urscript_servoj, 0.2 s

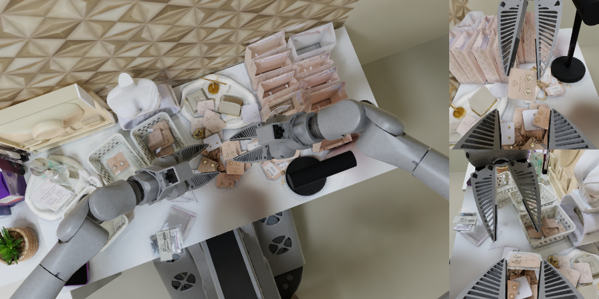R joints 37 -70 -133 -106 62 -16 47, 514 -125 199, 14 68 -72, 98 -19 1, 42. L joints -14 54 107 -109 -63 23 -34, 512 -47 187, 10 -71 -69, -99 -4 -10, 65. Camera 388 -42 1386, 11 -4 -99, -35 -94 0
servoj([0.6428, -1.2302, -2.3209, -1.8580, 1.0884, -0.2841, 0.8275]) # right
rq_move(165) # right
servoj([-0.2496, 0.9438, 1.8712, -1.9068, -1.0915, 0.4018, -0.5901]) # left
rq_move(117) # left

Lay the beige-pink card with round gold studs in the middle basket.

servoj([0.7949, -1.2490, -2.3214, -1.9730, 1.1964, -0.6327, 0.6959]) # right
rq_move(174) # right
servoj([-0.3365, 0.7559, 1.8804, -1.8428, -1.1291, 0.6537, -0.5970]) # left
rq_move(115) # left
